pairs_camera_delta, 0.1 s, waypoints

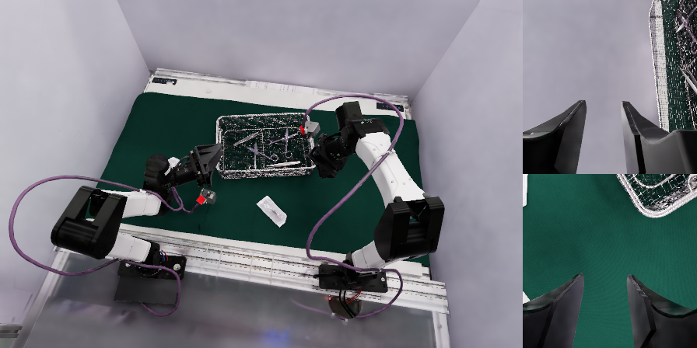R 194 -15 891, -39 26 88, 52 -73 45, 39. L -131 -69 887, 92 -33 20, -1 50 87, 33. Camera 932, 0 -48 -88

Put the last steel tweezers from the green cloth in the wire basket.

R: position x=+10 y=-1 z=-10 rotation rx=+2.8 ry=+1.5 rz=+5.3 grip=+1 | L: position x=+0 y=+0 z=+0 rotation rx=+0.3 ry=-0.2 rz=-0.4 grip=+1
